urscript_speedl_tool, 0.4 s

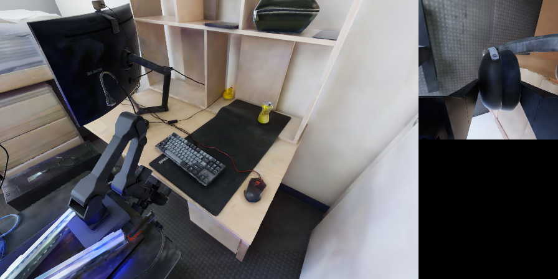R -273 775 456, 22 91 34, 47 -41 78, 45. Camera 618, 0 65 76, 100 0 0

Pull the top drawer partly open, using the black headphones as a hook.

speedl(in_tool([-0.027, -0.005, 0.001, 0.01, -0.04, 0.01]), a=5)
rq_move(249)
